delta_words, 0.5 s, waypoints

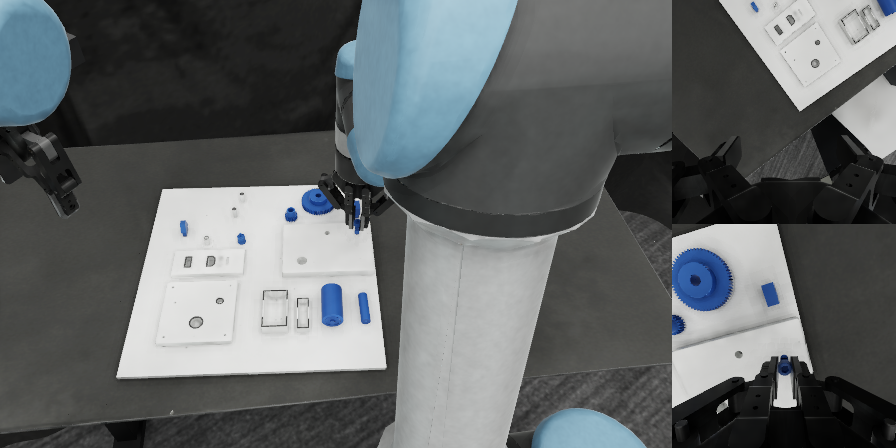R 37 657 618, -1 100 0, 98 1 -22, 11. L -312 405 420, 0 100 2, 84 1 -54, 85. Camera 726, 0 74 68, 100 0 0

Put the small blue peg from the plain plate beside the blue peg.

R right 133 down 12 near 75 close 11 L right 0
